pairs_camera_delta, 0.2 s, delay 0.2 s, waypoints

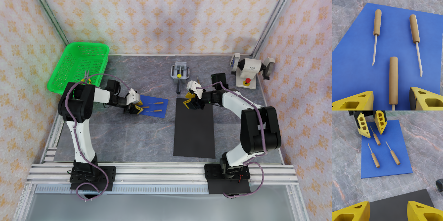R 101 -52 941, -80 6 60, 30 -82 48, 31. L -139 -21 1062, 85 19 50, 9 87 -49, 30. Camera 928, -1 -49 -87

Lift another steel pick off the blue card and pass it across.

R: position x=+0 y=+0 z=+0 rotation rx=-0.1 ry=+0.3 rz=+0.1 grip=+1 | L: position x=+0 y=+2 z=-1 rotation rx=-1.0 ry=-0.7 rz=+0.0 grip=-30
